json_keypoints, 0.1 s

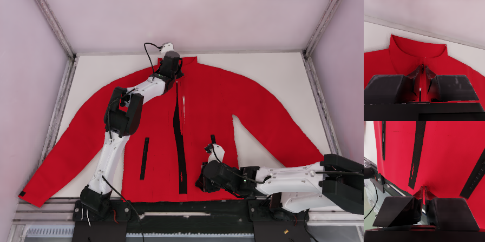R 96 -38 33, 42 56 -72, 30 -83 -48, 0. L 626 54 34, 88 -8 -47, 6 -96 27, 10. Camera -170 -1 954, 49 3 -87, 0 -100 -3
{"right": {"points": [45.9, -105.6, 118.9, 92.8, -30.1, 37.7, 98.8, -46.6, 28.2]}, "left": {"points": [520.7, 63.6, 89.9, 627.3, 39.6, 38.0, 625.6, 68.7, 29.9]}}

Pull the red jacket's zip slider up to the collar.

{"right": {"points": [43.5, -111.1, 114.5, 88.8, -38.7, 29.6, 94.6, -55.7, 20.7]}, "left": {"points": [536.7, 64.0, 87.8, 644.4, 45.2, 37.3, 643.5, 64.4, 32.0]}}
